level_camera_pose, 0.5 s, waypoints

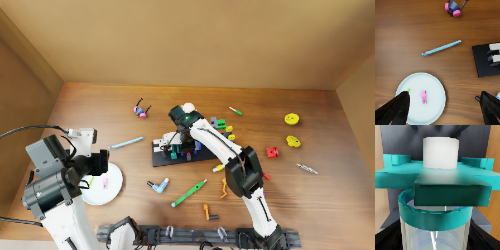R -16 821 351, -13 99 5, -15 -6 99, 58. L -292 583 219, -4 77 63, 100 4 1, 70. Camera 895, 0 87 49, 100 0 0
R496705338487599505485494599058 L427646305496577563600504501070

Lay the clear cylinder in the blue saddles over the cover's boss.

R492704338485599507485491598046 L427646305496577563600505501070
